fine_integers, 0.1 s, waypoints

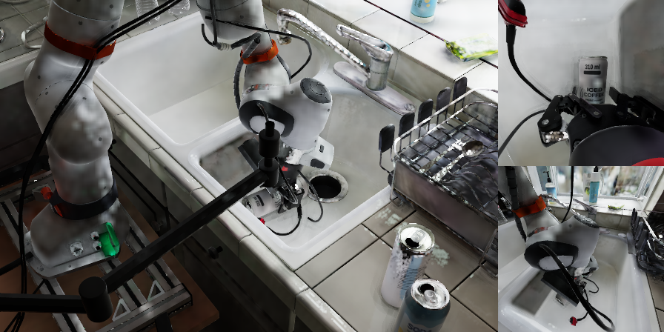R 384 -122 -176, -14 16 -98, 9 98 15, 79. Camera -201 -838 832, 42 58 -70, 81 -58 0
38390,-12233,-17606,-1173,-29816,-2365,7910

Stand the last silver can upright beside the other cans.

38646,-12524,-17555,-996,-29934,-2337,7934
